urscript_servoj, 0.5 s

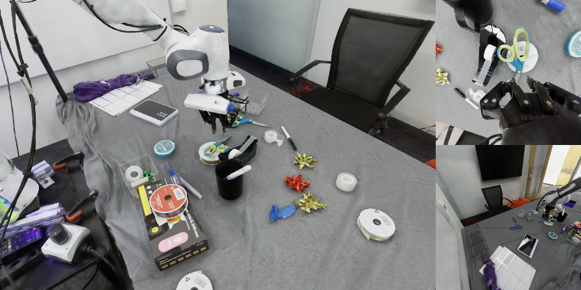R joints 7 41 -21 -101 19 139 -55, 643 -135 79, -1 -2 -100, -50 87 -1, 38. Camera 272 -725 628, 39 64 -66, 82 -56 -6
servoj([0.1253, 0.7161, -0.3583, -1.7706, 0.3332, 2.4272, -0.9535])
rq_move(145)

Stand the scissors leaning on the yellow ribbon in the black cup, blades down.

servoj([0.1069, 0.7609, -0.3402, -1.7659, 0.3499, 2.4576, -0.9695])
rq_move(146)
